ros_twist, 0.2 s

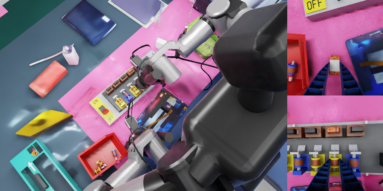R 373 -14 68, 36 7 -93, -6 -99 -9, 18. L 223 191 18, 39 1 -92, -21 -97 -10, 22. Camera 62 298 1150, 23 -24 -94, -73 -69 0

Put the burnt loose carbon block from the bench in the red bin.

right_twist: {linear: {x: 0.006, y: 0.001, z: 0.005}, angular: {x: 0.00, y: -0.06, z: 0.00}}
right_gripper: {position: 0.033}
left_twist: {linear: {x: -0.002, y: 0.004, z: 0.128}, angular: {x: 0.00, y: -0.01, z: 0.02}}
left_gripper: {position: 0.000}
